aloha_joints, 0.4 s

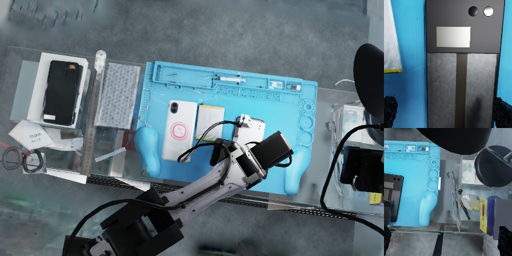R joints -12 78 100 -84 -7 -13, 279 -268 322, 48 2 -88, 4 -100 0, 94. L joints -50 113 77 -44 -14 -43, 289 -50 44, 29 2 -96, -10 -99 -5, 86. Camera 135 42 1142, 18 3 -98, 14 -99 0
[-0.872, 1.975, 1.349, -0.762, -0.238, -0.752, 0.92, -0.216, 1.354, 1.739, -1.468, -0.115, -0.227, 1.00]

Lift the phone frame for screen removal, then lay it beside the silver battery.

[-0.924, 1.914, 1.286, -0.665, -0.319, -0.805, 0.92, -0.216, 1.354, 1.739, -1.468, -0.115, -0.227, 1.00]
